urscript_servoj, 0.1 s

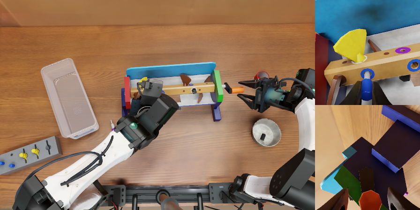R joints -27 88 63 -51 -55 51, 335 -262 197, 51 66 -55, -71 -5 -71, 45. L joints -47 78 57 -34 -36 -25, 306 67 204, 75 5 -66, -11 -97 -20, 11. Camera 29 40 917, 33 -1 -94, -2 -100 1
servoj([-0.4632, 1.5426, 1.1046, -0.8857, -0.9612, 0.8860]) # right
rq_move(136) # right
servoj([-0.8144, 1.3635, 0.9994, -0.5861, -0.6283, -0.4312]) # left
rq_move(225) # left

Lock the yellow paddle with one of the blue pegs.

rq_move(135) # right
servoj([-0.8014, 1.3752, 0.9943, -0.5631, -0.6172, -0.4160]) # left
rq_move(255) # left
